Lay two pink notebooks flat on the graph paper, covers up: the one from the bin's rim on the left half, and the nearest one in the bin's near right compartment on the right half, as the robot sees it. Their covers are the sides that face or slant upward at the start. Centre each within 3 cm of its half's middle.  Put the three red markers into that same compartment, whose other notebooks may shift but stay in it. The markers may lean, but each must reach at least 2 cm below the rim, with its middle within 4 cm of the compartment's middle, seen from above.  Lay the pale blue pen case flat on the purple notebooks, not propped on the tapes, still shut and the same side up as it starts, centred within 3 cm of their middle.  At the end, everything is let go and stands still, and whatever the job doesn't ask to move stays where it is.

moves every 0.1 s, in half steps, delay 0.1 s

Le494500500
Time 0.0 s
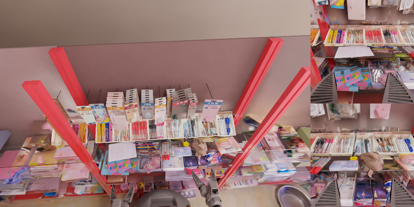C547 R569780362491536593600503509118e557738196 L442781340494535593600499506119e463714182

L498500498e480496497
L496502498500502502500e458492494
L496502498498504506500e434488491
L498504498498504506500e414484494
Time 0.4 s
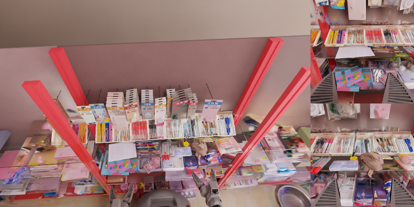C547 R569780362491536593600503509118e557738196 L441781340494535593600501506119e458713182

L498504498498506506500e398480499
L498502502498506506500e383478508
L500502506498508506500e373478520
L504502510500508508500e366476533
